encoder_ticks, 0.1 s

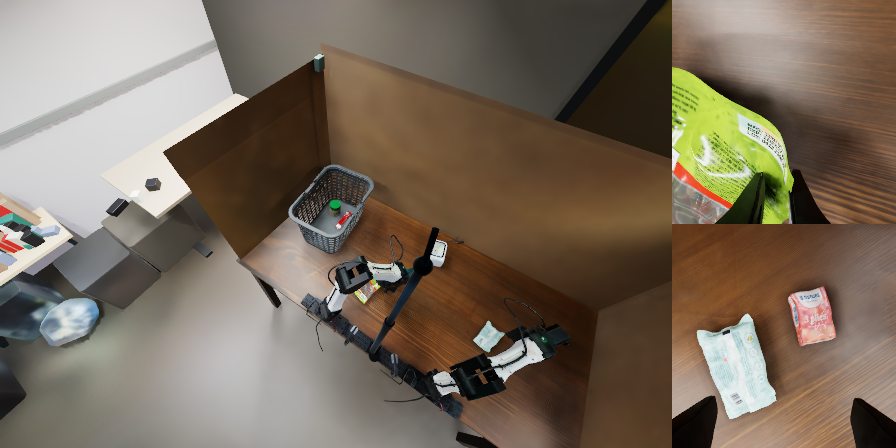R joints -34 89 80 -56 0 0, 305 -457 193, 34 -23 -91, -56 -83 0, 75. L joints -37 104 67 -57 -21 -42, 276 119 59, 17 32 -93, 8 -95 -31, 14. Camera -250 27 1274, 46 33 -82, 58 -82 0
1662,3061,2953,1411,2047,2045,75,1622,3234,2811,1395,1806,1572,14

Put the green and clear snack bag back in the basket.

1662,3061,2953,1411,2047,2045,75,1627,3207,2883,1295,1830,1574,0
